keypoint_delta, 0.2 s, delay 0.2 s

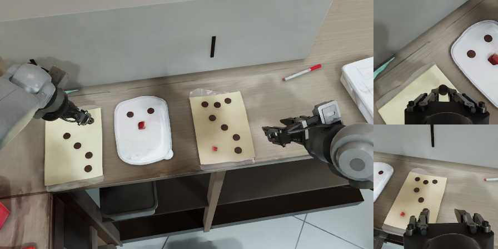R 219 761 418, -26 77 58, 92 0 40, 53. L -284 872 497, 19 94 29, 86 -1 -51, 20. Camera 916, 0 88 48, 100 0 0

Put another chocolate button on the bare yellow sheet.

R500500500 L457505511489501505502500497
